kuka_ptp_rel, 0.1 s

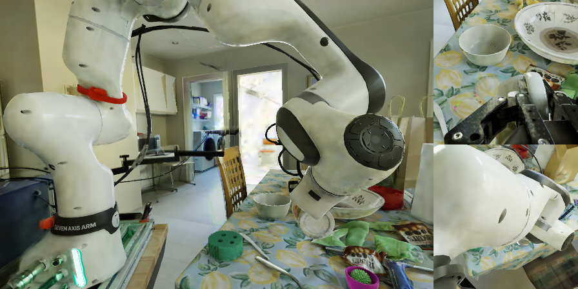R joints -20 21 4 -127 71 114 34, 544 50 170, 23 84 -49, 97 -25 2, 17. Camera 264 -482 355, 6 99 -8, 100 -7 -4

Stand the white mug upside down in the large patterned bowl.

PTP_REL {A1 0.98, A2 -0.52, A3 0.84, A4 -0.39, A5 0.39, A6 0.87, A7 0.42}
GRIP(0.2)
